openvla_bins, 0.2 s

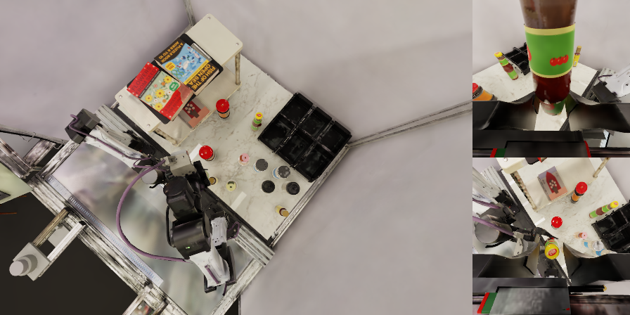R -149 49 640, -22 -63 75, 95 -31 3, 53. L -132 78 786, 100 -1 1, 1 100 -9, 48. Camera 1024, -1 -13 -99

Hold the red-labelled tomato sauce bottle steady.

128 128 126 127 128 128 167 127 127 129 130 126 128 95
